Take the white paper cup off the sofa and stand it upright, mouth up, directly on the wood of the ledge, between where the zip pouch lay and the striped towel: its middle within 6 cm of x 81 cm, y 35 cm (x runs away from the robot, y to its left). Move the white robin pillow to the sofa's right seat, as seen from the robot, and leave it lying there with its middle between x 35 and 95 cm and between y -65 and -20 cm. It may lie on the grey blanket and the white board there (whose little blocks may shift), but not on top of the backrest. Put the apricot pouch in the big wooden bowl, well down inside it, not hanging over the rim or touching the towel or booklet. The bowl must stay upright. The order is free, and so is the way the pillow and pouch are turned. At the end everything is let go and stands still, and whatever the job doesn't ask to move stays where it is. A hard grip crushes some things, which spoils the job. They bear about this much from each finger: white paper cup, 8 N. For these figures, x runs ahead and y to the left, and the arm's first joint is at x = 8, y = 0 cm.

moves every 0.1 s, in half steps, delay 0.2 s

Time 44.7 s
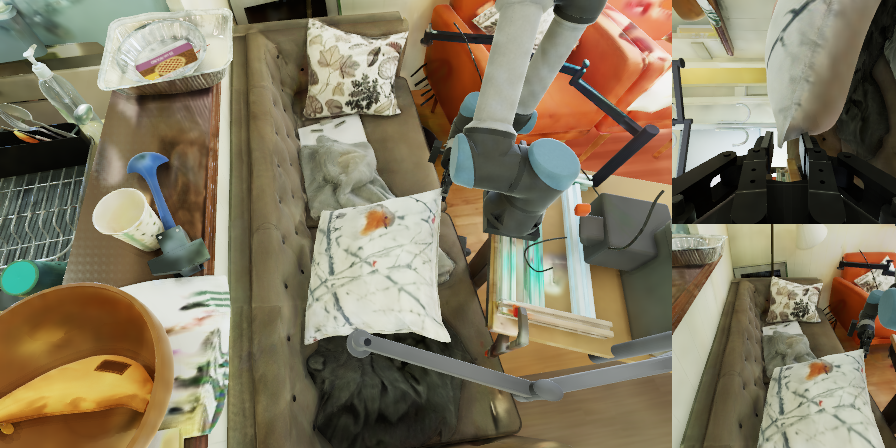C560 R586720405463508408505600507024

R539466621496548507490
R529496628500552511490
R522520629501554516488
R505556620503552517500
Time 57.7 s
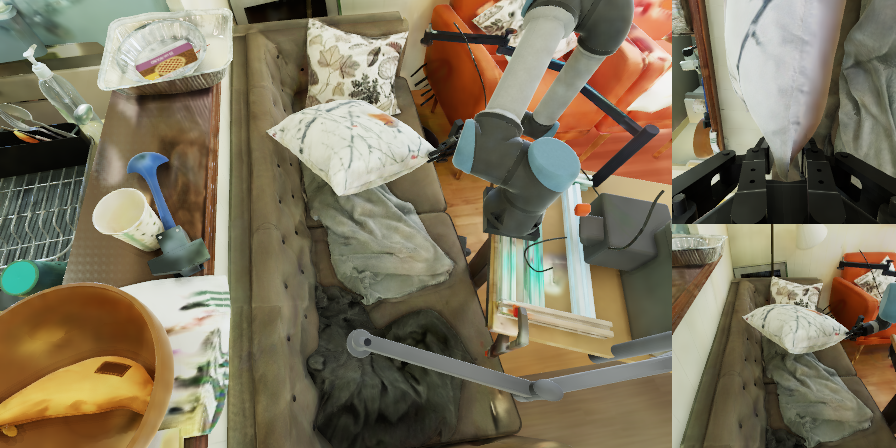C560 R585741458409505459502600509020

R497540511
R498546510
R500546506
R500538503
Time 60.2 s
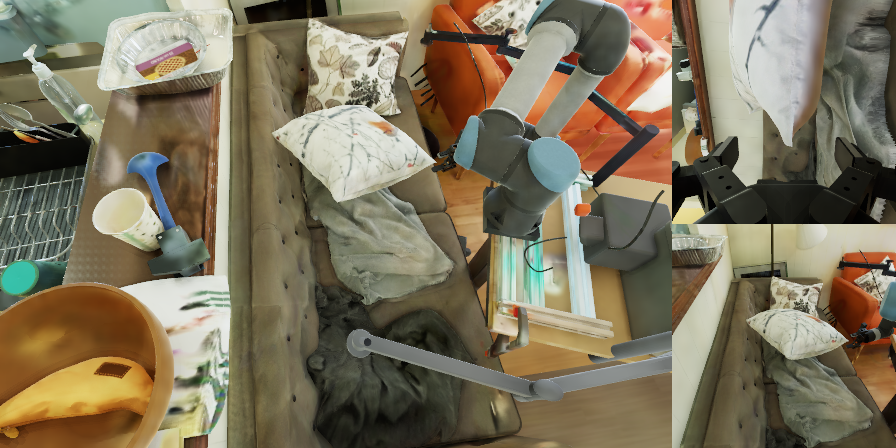C560 R595756463407505464503600508085

R538508505
R517504503
R508502500
hold
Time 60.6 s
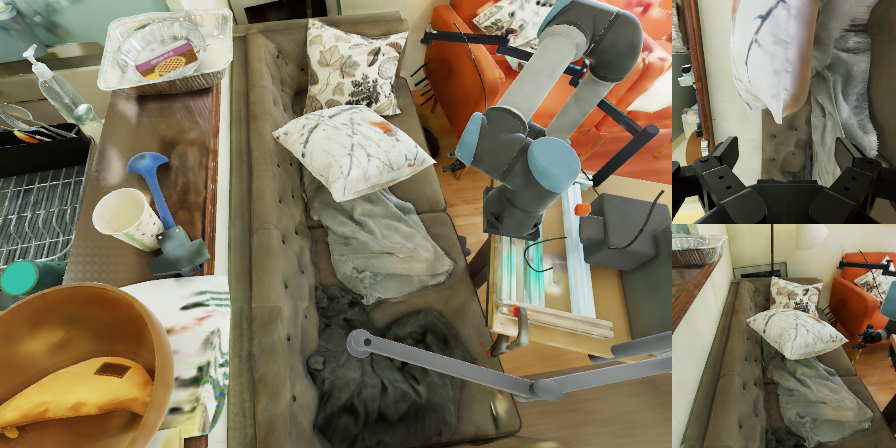C560 R604758465406506467503600508085

hold
hold
hold
hold
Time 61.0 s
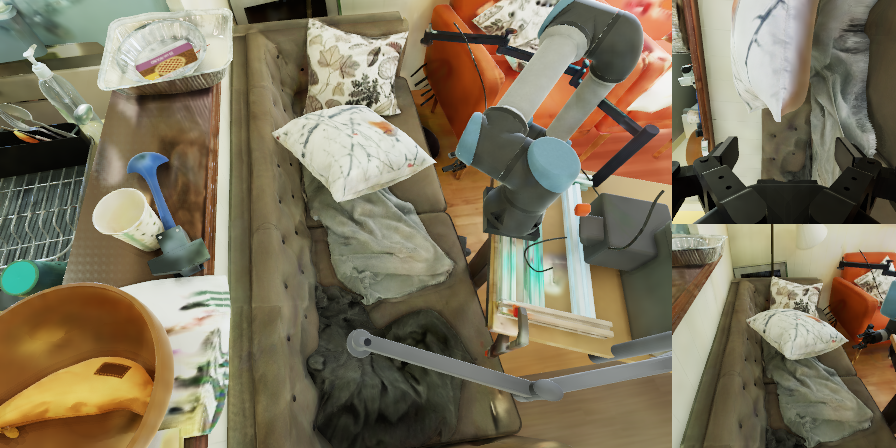C560 R605758465406506467503600508085

hold
hold
hold
hold
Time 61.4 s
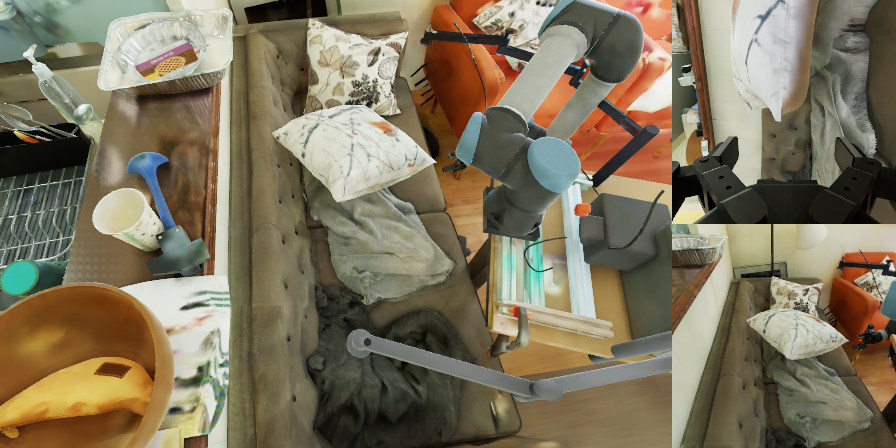C560 R605758465406506467503600508085

hold
hold
hold
hold
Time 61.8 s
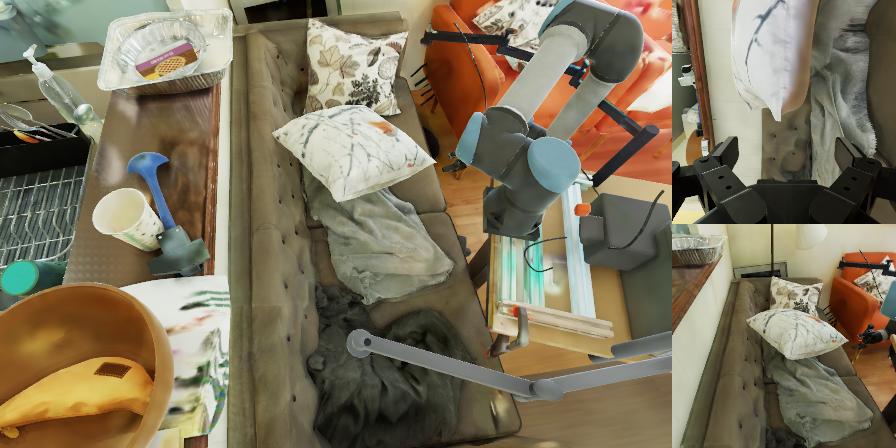C560 R605758465406505467503600508085

done
